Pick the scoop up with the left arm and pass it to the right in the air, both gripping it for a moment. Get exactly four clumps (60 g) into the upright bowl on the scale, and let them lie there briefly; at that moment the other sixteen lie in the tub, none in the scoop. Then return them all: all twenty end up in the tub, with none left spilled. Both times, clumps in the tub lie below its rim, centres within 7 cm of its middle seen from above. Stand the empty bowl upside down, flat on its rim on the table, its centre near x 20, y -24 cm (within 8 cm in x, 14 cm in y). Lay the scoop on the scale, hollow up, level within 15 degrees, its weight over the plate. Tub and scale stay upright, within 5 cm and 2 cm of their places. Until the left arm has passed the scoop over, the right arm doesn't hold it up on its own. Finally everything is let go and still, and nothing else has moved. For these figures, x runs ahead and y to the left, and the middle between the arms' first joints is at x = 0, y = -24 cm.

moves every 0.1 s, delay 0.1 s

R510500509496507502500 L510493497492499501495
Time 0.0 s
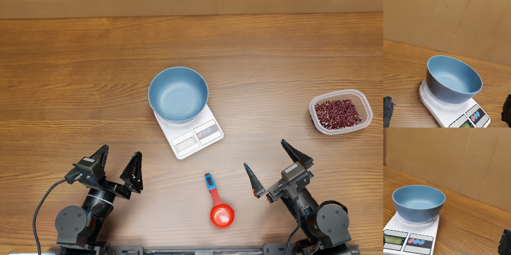C570 R537675298448500585584484552089 L458678301532507595589464473090

R520500517491514503500 L520485493484498503495
R528498524488519505500 L523479492481495504490
R533488526490523506500 L515475496484489504493
R535482527492524507500 L510489499482485504492
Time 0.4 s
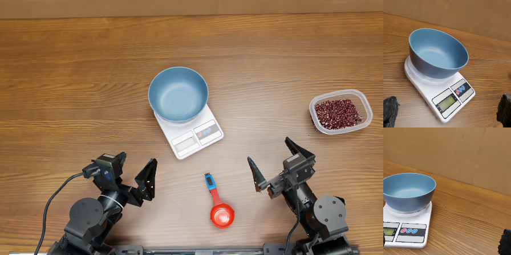C570 R542680302457511590589491544089 L469679296539530587589463473080

R536483527492525507500 L510496500481484504495
R527484519496519506500 L513499500482485502494
R517483511500512504500 L518500499483486500500
R510482505503507503500 L521502498482487499495
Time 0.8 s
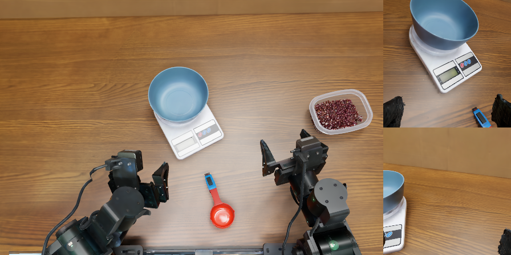C570 R550680309475521595597499526089 L475683293528557578594469489072

R507482504504505502500 L525504497481489499500
R505484504504504501500 L528506497481490498494
R505485503503503501500 L532508495480491497495
R503487502503502501500 L535510493479492497493
